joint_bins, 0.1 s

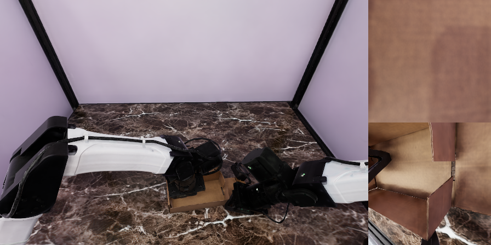R joints 56 82 35 -9 -13 54, 173 -121 38, 16 56 -81, 7 -83 -56, 0. L joints -64 128 97 -48 -13 -72, 237 -3 16, 28 -7 -96, 15 -98 11, 0. Camera -87 1 580, 76 0 -65, 0 -100 -1

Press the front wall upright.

128 128 129 128 128 128 0 128 128 128 128 128 128 0
